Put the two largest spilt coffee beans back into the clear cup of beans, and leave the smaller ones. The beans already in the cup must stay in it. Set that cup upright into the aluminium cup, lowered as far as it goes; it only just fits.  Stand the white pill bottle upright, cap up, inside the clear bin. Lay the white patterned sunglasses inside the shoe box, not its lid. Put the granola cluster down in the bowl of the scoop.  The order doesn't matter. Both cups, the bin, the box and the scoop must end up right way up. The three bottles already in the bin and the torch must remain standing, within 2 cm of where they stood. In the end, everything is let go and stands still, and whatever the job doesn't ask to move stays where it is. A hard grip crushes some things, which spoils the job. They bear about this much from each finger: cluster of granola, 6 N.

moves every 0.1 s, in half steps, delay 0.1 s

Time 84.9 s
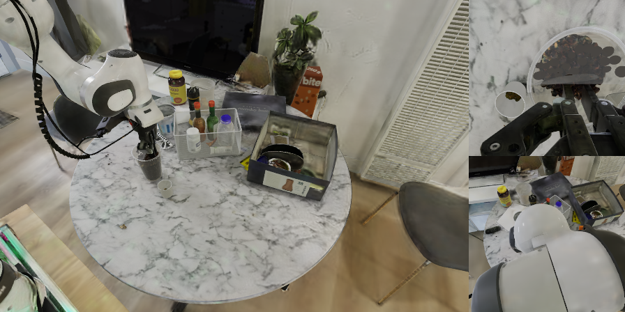C545 R430657410501600501506498600016e389508340

hold
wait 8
R498476500
R499452498
R496434485498504501500
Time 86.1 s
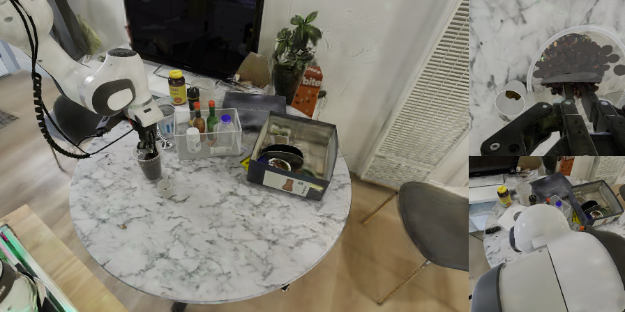C545 R431656410501600502506498600016e389507339

R491422469500510502500
R483434442500516502500
R476450420500518502500
R473464407500518502500
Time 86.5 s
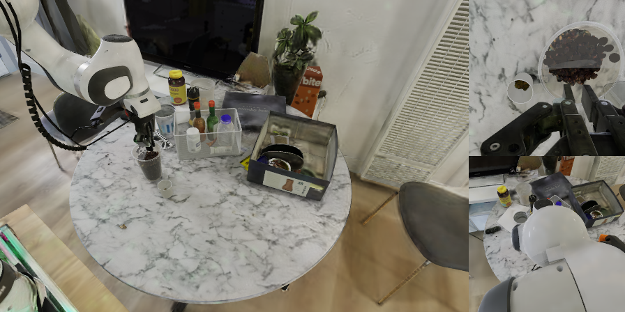C545 R431647406501600501508499600016e389502330

R470482402500520500500
R470492402502520500500
R472498405502520499500
R480498429504518499500
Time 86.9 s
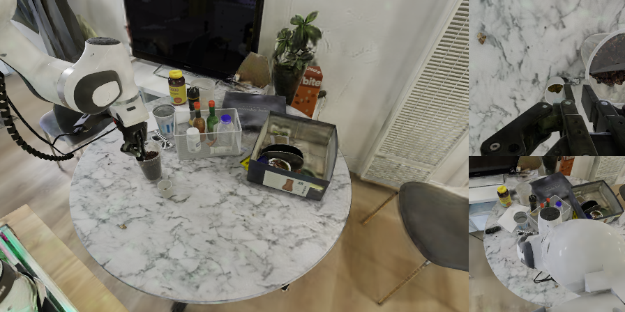C545 R427645391500600499515501599016e390497318

R483506432505518497500
R488512431507520498500
R490520421505522497500
R493516437505520497500
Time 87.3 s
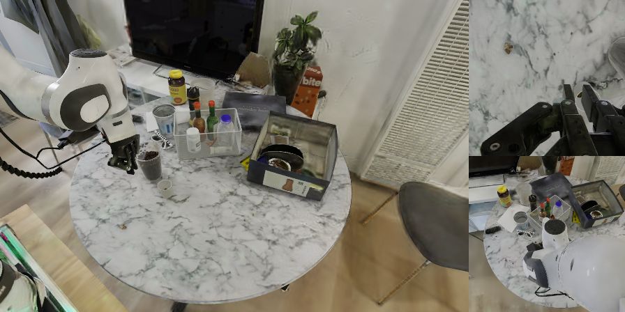C545 R423647379500600498522501598016e391495309

R494522439507520498500
R494528441507520498500
R494538433505522497500
R497532446505518497500
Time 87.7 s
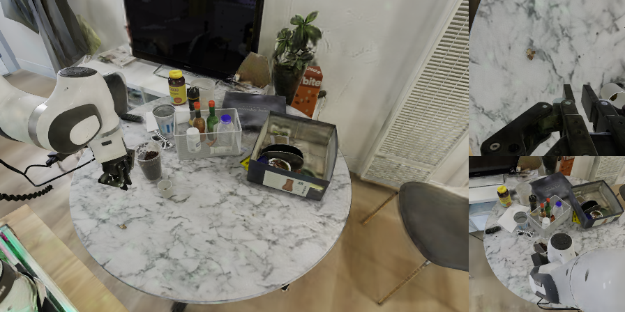C545 R421651368500600499529501596016e392494306

R500542451505518497500
R502552457503518497500
R506560458501520496500
R509562461499516496500
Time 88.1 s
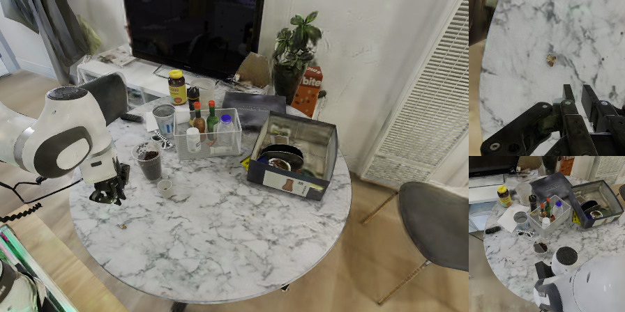C545 R417657359499600501536499593016e393495308

R514550475499510494500
R518548486499506494500
R521546491499506496500
R520544495500506498500
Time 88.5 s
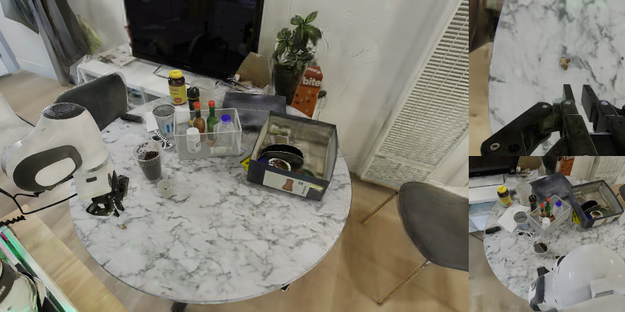C545 R417663355500600501541499591016e392497317

R515540499500506498500
R511538505
R508534508
R508534510500506500500
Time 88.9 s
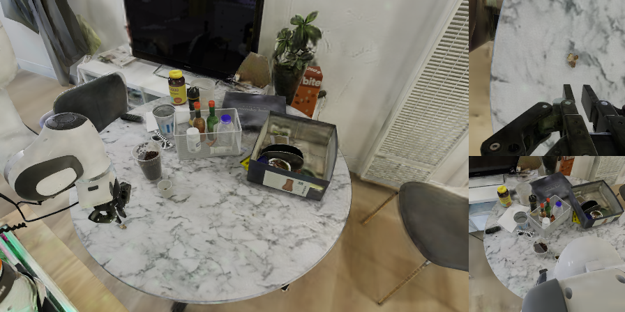C545 R418667352501600500542499591016e396500323

R509534513502506500500
R509530513502506500500
R509524514502506500500
R508520516
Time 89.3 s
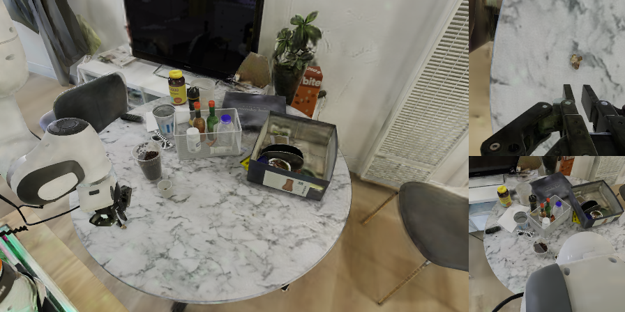C545 R418670351501600500543500590016e399502326

R508516518
R508512518
R506512516
R505512514
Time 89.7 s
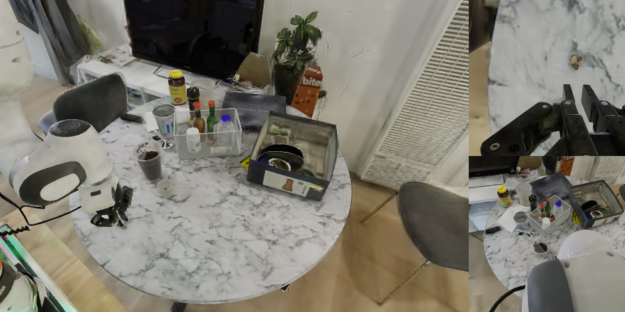C545 R418671352501600500544499590016e400503327

R504510509
R501506504
hold
hold
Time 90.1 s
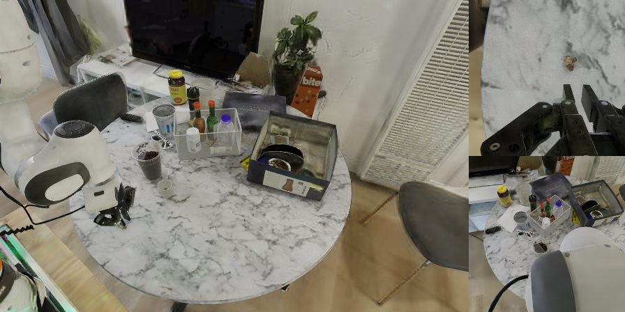C545 R419672354501600501544499590016e402504329

R498496500
R500496500
R500496498
R500496498
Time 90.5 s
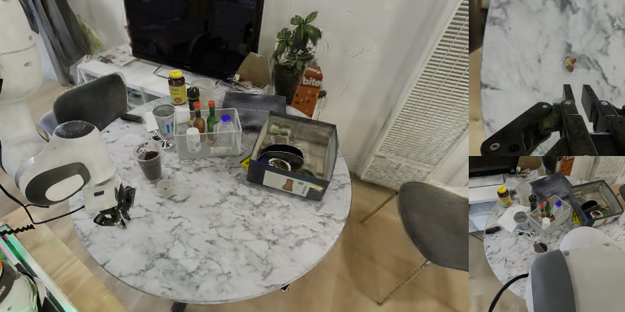C545 R419672354501600501545499589016e402504330

R500496500
R500496500
R500496500
R498496500
R486498505500500498512
R475500510500502498512
R470518511500502500509
R471532507
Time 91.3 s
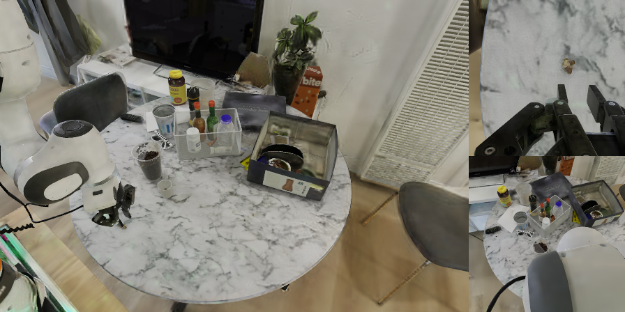C545 R418672355501600501546498589028e402505331

R479542501
R486544497498504500500
R492544498
R493542502
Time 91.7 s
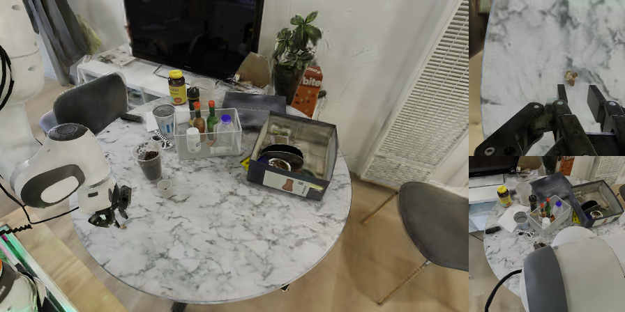C545 R415675355502600502547498588028e403507334

R495540505
R497538505
R497538503
R497536503
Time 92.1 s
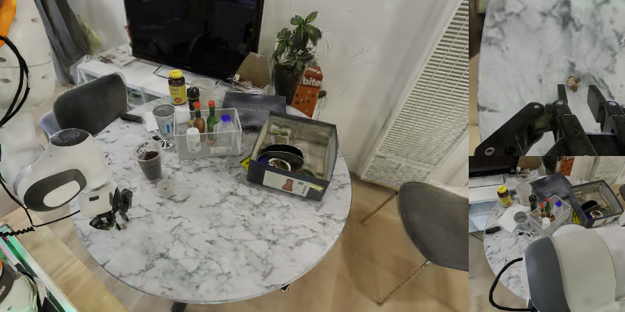C545 R415679355502600501547498588028e405511339

R498532501
R498526501
R498520501
R498516501
